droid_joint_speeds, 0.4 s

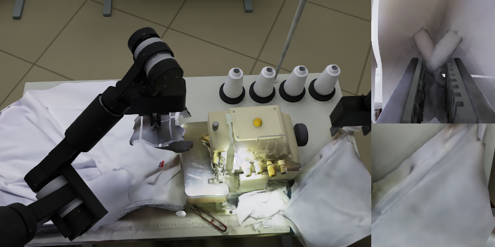R joints -68 74 101 -108 14 131 -7, 482 -440 165, 1 0 -100, 0 -100 0, 80. L joints -127 -113 139 -88 -18 128 -64, 487 71 251, 1 0 -100, 2 -100 0, 11. Camera 57 13 1032, 47 -2 -88, -4 -100 0

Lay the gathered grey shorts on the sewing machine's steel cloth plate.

[0.00, 0.00, 0.00, 0.00, 0.00, 0.00, 0.00, 0.00, 0.09, 0.03, 0.36, 0.05, -0.14, -0.23, -0.32, 1.00]
